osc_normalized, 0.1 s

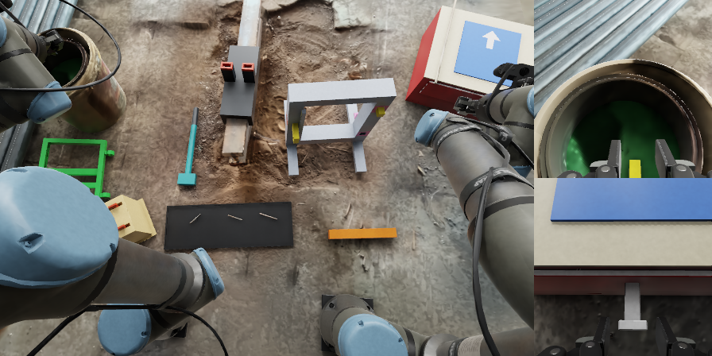R 599 -566 108, 47 -14 -87, -27 -96 0, 42. L 609 566 265, 49 42 -77, 64 -76 -1, 32. Camera 159 -57 831, 27 6 -96, 8 -100 -4

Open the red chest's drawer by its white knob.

[0.010, -0.001, -0.015, 0.000, 0.000, 0.000, 0.04, -0.021, -0.035, 0.016, 0.000, 0.000, 0.000, 0.26]
